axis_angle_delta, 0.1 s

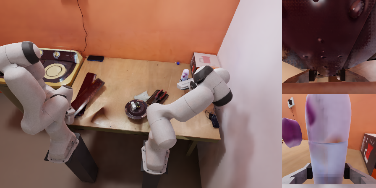R 595 -514 99, 83 49 -26, 51 -86 -1, 51. L 118 389 33, -54 25 -80, -42 -91 0, 44. Camera -473 -244 1138, 64 5 -76, 10 -99 1

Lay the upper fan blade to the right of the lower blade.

right position: 0.2 -0.2 -0.1; rotation: 0.07 -0.53 -0.84 0.5; gripper: 1.1
left position: 0.7 0.2 0.7; rotation: -0.11 -0.99 0.03 2.8; gripper: 0.0
